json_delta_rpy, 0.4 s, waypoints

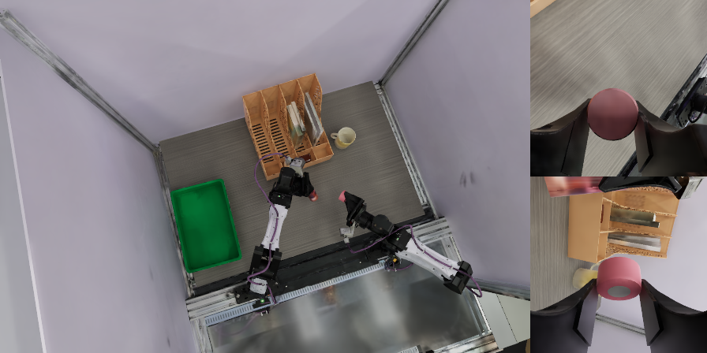R 255 -156 204, 76 57 -31, 26 16 95, 44. L 354 -32 138, 20 -75 -63, -49 -64 60, 41. Camera 175 221 1534, 19 -6 -98, -30 -95 0

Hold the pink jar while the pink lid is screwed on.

{"right": {"position": {"x": -7.2, "y": 44.1, "z": 0.0}, "rotation": {"roll": 0.4, "pitch": -8.6, "yaw": -3.2}, "grip": 0.00}, "left": {"position": {"x": -13.8, "y": 56.7, "z": 20.0}, "rotation": {"roll": -5.8, "pitch": 16.9, "yaw": 2.0}, "grip": 0.00}}
